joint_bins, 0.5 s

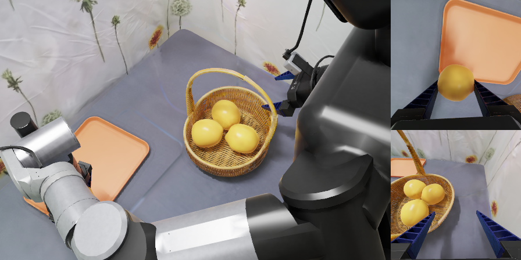R joints 49 -20 13 -141 -7 30 -89, 238 -229 103, 80 10 -59, 13 -99 1, 103. L joints -61 50 -53 -58 74 76 55, 467 291 75, 7 -4 -100, 25 -97 5, 77. Camera 42 450 968, 29 -45 -84, -84 -55 0

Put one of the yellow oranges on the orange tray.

128 128 128 128 128 128 128 255 130 114 138 156 119 124 137 144
